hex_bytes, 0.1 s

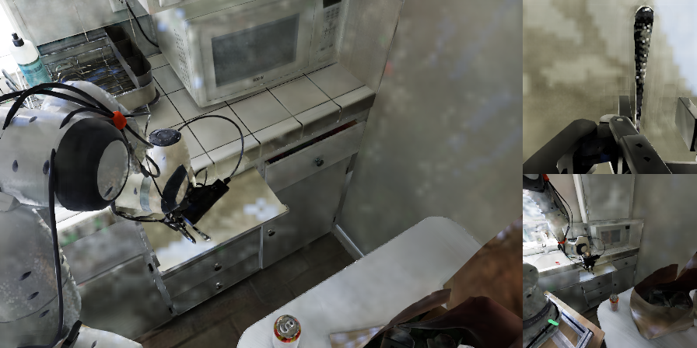R -203 951 595, 0 100 -1, -60 -1 -80, 38. Camera 880, 0 78 63, 100 0 0

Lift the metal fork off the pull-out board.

801801827800800800926
